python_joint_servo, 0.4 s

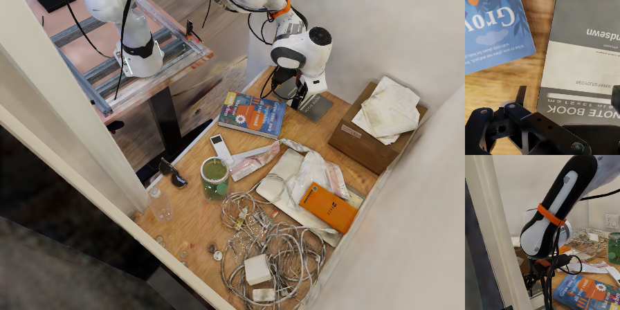R joints 18 41 14 -104 -8 145 18, 551 350 35, -3 10 -99, -29 95 10, 88. Camera 917 -361 997, -34 32 -88, 67 74 2
arm.servo_j([0.306, 0.718, 0.243, -1.816, -0.139, 2.527, 0.321])
arm.gripper.move(0.088)

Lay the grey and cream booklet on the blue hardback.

arm.servo_j([0.308, 0.712, 0.239, -1.830, -0.138, 2.537, 0.328])
arm.gripper.move(0.089)
